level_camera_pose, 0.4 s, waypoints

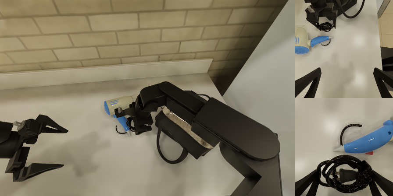R -48 515 268, -34 94 -10, -26 1 97, 79. L -235 367 122, 66 73 18, 22 4 -98, 91. Base. Camera 569, 0 78 63, 100 0 0
R488629317466594490474501597079 L441592280566573518522504402091 B500500500

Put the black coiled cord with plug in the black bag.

R490614318466594493481501598073 L441592281563576519523505403092
